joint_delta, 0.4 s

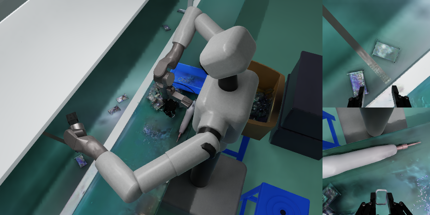R joints 102 29 -124 -114 14 -2 60, 237 -65 74, -22 6 -97, 26 97 0, 21. L joints -77 50 85 -73 -47 58 -38, 547 298 86, 23 -21 -95, -65 -76 1, 50. Camera -24 676 1236, 23 -53 -81, -92 -40 0

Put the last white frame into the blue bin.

R514596520515617662475479 L464505571373530399444499
